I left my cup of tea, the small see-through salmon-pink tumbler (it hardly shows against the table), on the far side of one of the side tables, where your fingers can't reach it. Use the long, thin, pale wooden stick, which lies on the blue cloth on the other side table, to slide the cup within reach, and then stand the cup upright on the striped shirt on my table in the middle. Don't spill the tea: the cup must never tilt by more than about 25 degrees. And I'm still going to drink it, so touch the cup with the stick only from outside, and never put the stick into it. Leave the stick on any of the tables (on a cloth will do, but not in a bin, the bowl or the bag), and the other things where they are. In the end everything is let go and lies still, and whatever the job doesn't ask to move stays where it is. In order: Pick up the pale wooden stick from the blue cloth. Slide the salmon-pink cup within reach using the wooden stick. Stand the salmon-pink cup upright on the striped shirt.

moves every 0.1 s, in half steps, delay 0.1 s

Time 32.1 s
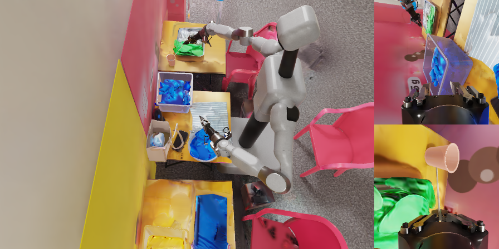C564 R495887635421561506438422489004e608803569 L526846434457535583520594471041e619787311

R498494504e492492501
R500496504e492494501
R502498506
hold
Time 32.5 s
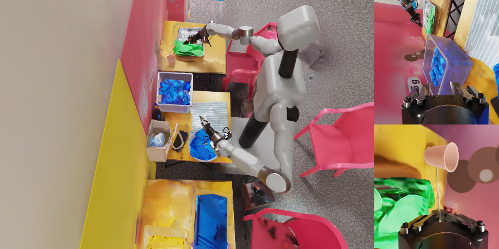C564 R495887635421561506439422489004e608802570 L526846434457535583520594471041e619787311

hold
hold
hold
hold
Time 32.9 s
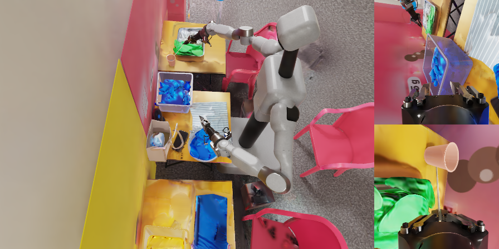C564 R495887635421561506439422489004e608802570 L526846434457535583520594471041e619787311

hold
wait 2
R501478518488508501498
R505458534478516504498
R507446544474522506498
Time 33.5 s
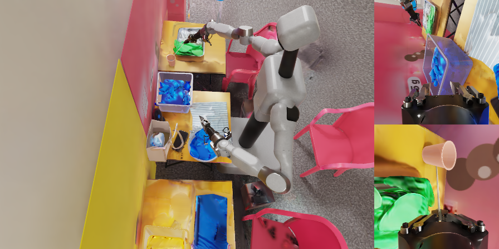C564 R495884637421561505439421496004e608801570 L526846434457535583520594471041e619787311

R513450541472524506498
R520460521475526510498
R528476498477526514498
R537500463481522513498
